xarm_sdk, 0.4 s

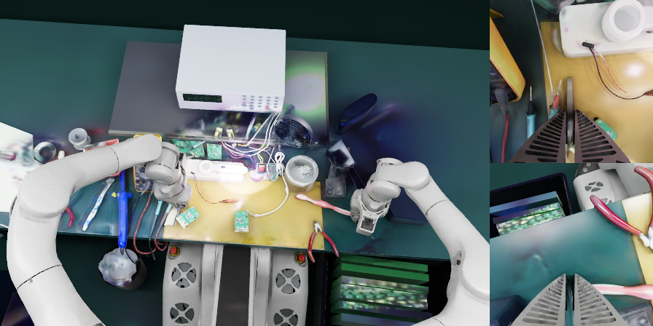R 457 -378 16, -1 -5 -100, 29 96 -5, 10. L 475 184 20, -1 0 -100, -12 -99 0, 10. Camera 58 -17 1316, 40 0 -92, 5 -100 2
right.set_servo_cartesian([456.6, -377.8, 16.2, -177.0, 0.6, 163.4])
right.set_gripper_position(71)
left.set_servo_cartesian([474.6, 184.2, 19.7, 179.8, 0.3, -6.7])
left.set_gripper_position(70)

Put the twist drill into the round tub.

right.set_servo_cartesian([455.4, -378.5, 12.0, -176.8, 0.4, 163.2])
right.set_gripper_position(80)
left.set_servo_cartesian([474.5, 184.1, 19.7, 179.8, 0.3, -6.7])
left.set_gripper_position(0)
